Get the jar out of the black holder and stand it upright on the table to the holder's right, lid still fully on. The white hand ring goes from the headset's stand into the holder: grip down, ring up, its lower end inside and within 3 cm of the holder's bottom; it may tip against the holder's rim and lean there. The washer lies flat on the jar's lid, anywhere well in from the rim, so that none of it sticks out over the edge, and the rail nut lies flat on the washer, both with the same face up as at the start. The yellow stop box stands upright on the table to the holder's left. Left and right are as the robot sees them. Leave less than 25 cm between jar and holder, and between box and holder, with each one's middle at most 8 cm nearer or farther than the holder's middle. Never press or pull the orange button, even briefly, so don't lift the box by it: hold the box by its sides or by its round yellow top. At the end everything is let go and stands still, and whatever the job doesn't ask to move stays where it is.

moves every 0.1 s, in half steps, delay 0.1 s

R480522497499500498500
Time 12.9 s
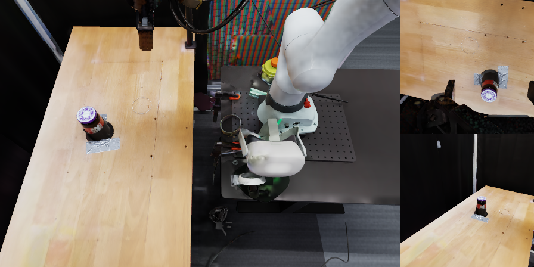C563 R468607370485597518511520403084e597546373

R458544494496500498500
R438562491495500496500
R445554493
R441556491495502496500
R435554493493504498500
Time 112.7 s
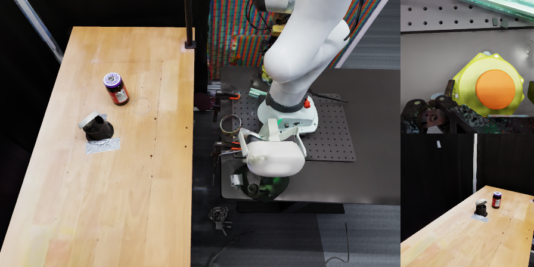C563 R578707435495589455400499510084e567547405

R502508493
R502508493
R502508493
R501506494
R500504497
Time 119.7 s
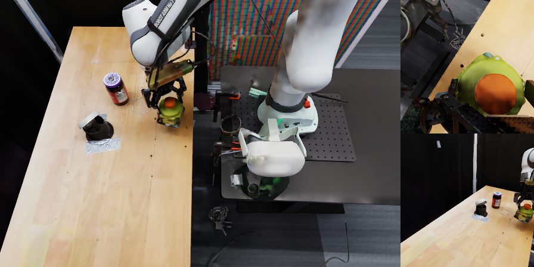C563 R473688368521591465415500448078e546546380

R431524427494502495490
R429524423494502495490
R426524420494502495490
R418524412492502496490
R433524423491502494490
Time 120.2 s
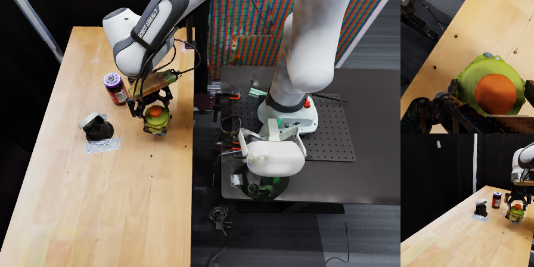C563 R462688360521592466415500448078e539549379

R432526421492502493490
R430526418491502492490
R422524411491502492490
R439524421491502492490
R438524419491502492490
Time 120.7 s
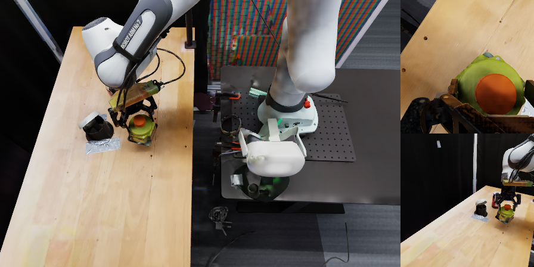C563 R450688350519592466414499448078e531553377

R437526417493500490490
R429524411493500490490
R443526423493500490490
R440530422493498490490
R438534422495498489490
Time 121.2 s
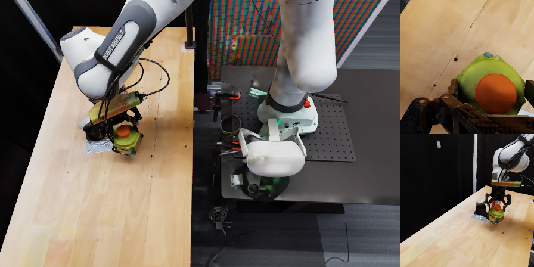C563 R438688341518592464414498449078e523558374

R428536416495498489490
R425544411496498491490
R421554409496498491490
R428558416495498489490
R437564425495498489490
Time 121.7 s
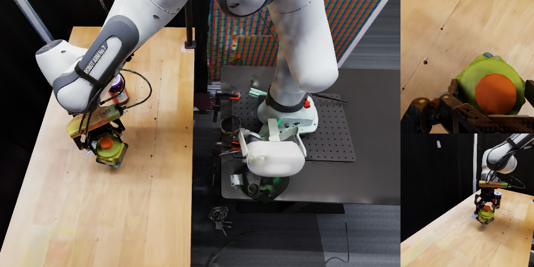C563 R424690330518592465414498449078e514567371

R446564433493498490490
R456562440493500490490
R464558444493500490490
R475550449495498489490
R485550456495498489490
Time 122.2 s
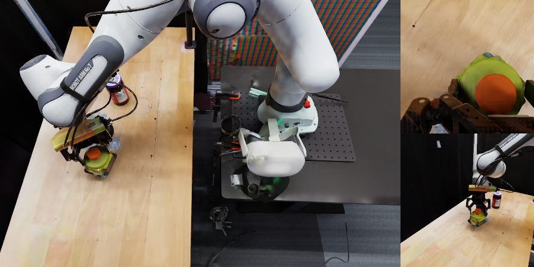C563 R416695324518592464414498449078e507575368

R494550462495498489490
R501552464494498492490
R505552466494498492490
R505552466494498492490
R505554466494498492490
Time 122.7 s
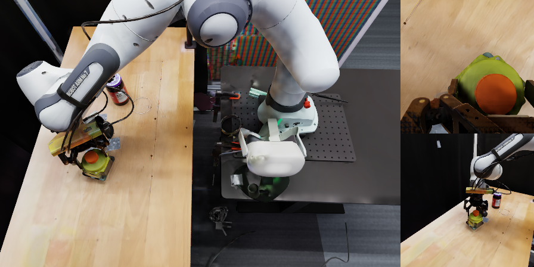C563 R414698323519591465414499449078e504579368

R505548466494498492490
R505544466494500492490
R506538468495500494490
R506536468495500494490
R506534468495500494490
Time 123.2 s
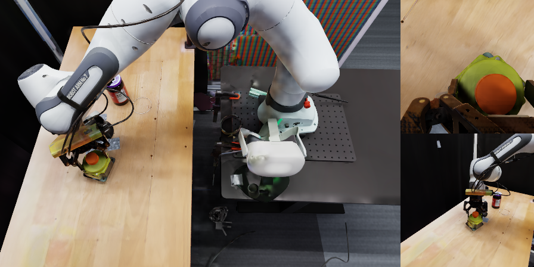C563 R413700323520591465414499449078e503581367

R507534470495500494490
R507532472495500494490
R503524480496500495490
R500512490
R499500496
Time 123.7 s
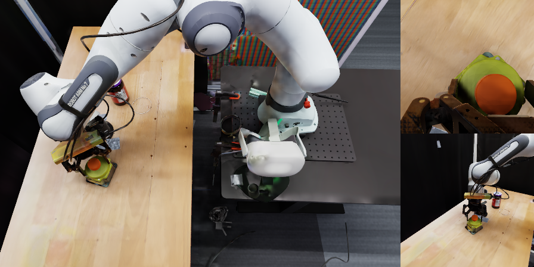C563 R414704319522591464414500449078e501584367

hold
R504500499
R504500499
R504500499
R504500499
R504500499
R504500499
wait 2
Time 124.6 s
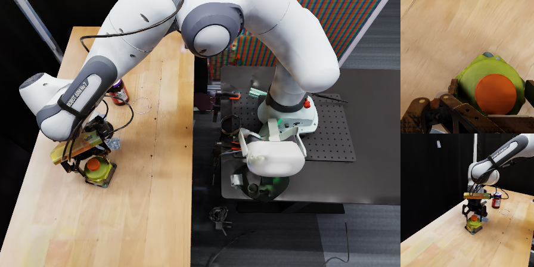C563 R414704319522590463414501449078e501585367

R503500500497500500514
R501500502497500500506
R501500502498498501506
hold
hold
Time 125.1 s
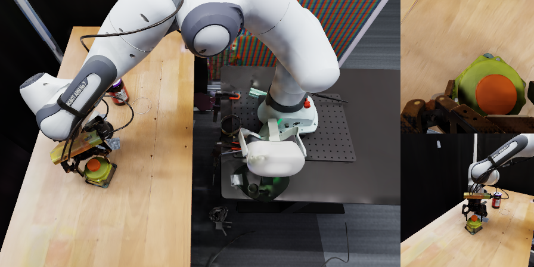C563 R414704319523590462414501449084e501585367

hold
hold
hold
hold
hold
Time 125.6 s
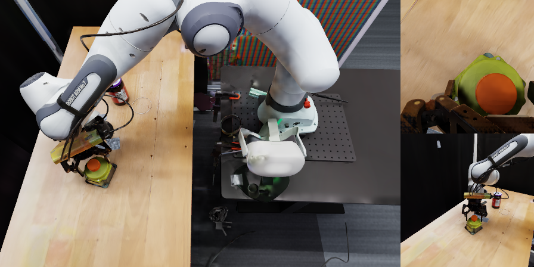C563 R414704319523590462414500448084e501585367

R496484508
R492466516
R490434520
R490404520
R494382519
R499372518
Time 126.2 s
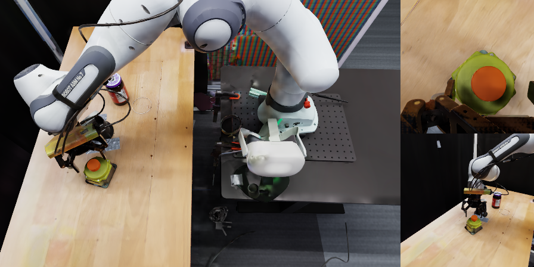C563 R412695321522589461414498448084e503581368

R501372519
R503376520506502495500
R504416519506504495500
R505452516508504497500
R505484514508504497500
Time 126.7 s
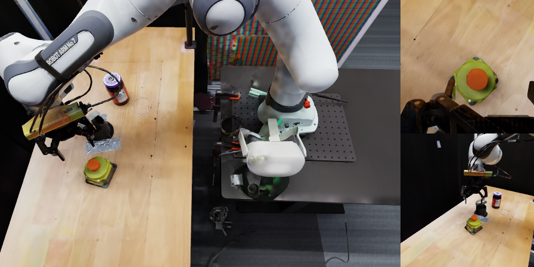C563 R410675322521589460415497448084e507574370

R508500511509502496500
R508502511508502494500
R508502511508502494500
R503500508506502498500
R499498506
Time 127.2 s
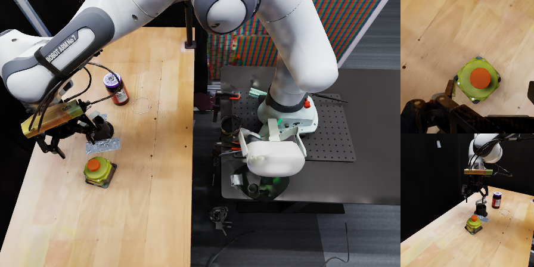C563 R412675323523589461414499448084e508574370

hold
hold
R499496498
R500496497
hold
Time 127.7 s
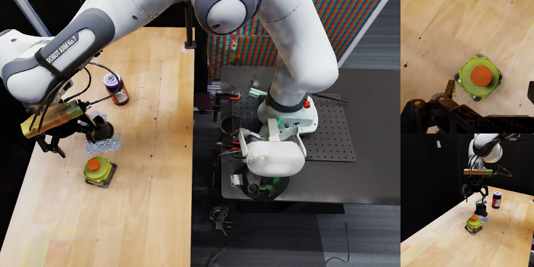C563 R411675324523590462414500449084e508574370

hold
hold
hold
hold
hold
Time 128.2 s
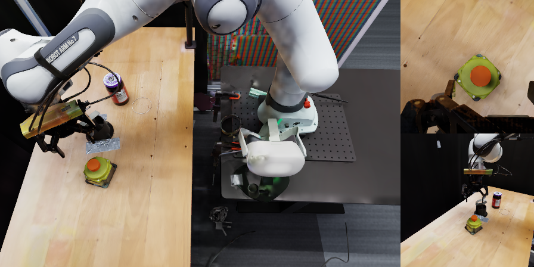C563 R411674324522590462414500449084e508574370

hold
hold
hold
hold
hold
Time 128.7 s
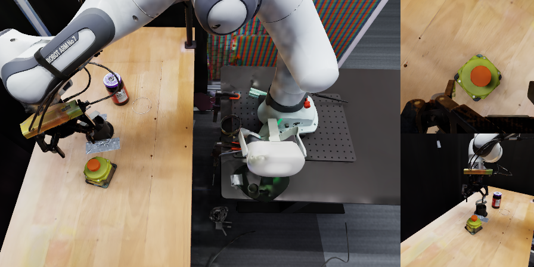C563 R411674324522590462414500449084e508574370

hold
hold
hold
hold
hold
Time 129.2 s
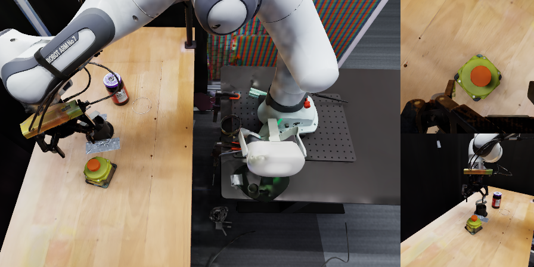C563 R411674324522590462414500449084e508574370

done
